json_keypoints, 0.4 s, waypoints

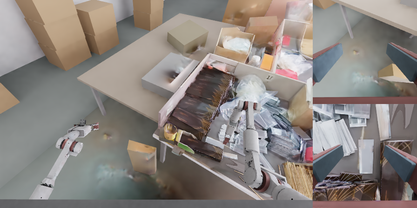R 586 -454 84, -5 -10 -99, -89 45 0, 73. L 648 411 159, 75 3 -66, 3 -100 0, 78. Base. Camera 115 -2 955, 66 0 -75, 0 -100 0
{"right": {"points": [592.6, -441.9, 203.6, 627.7, -475.1, 84.3, 544.6, -433.5, 84.5]}, "left": {"points": [557.3, 407.7, 237.9, 649.2, 362.0, 158.6, 646.0, 460.1, 159.1]}, "base": [0.0, 0.0, 0.000]}

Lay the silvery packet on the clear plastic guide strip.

{"right": {"points": [599.7, -417.3, 174.6, 635.0, -436.0, 54.8, 564.3, -401.3, 54.4]}, "left": {"points": [557.4, 407.6, 237.9, 649.3, 362.0, 158.7, 646.0, 460.1, 159.2]}}
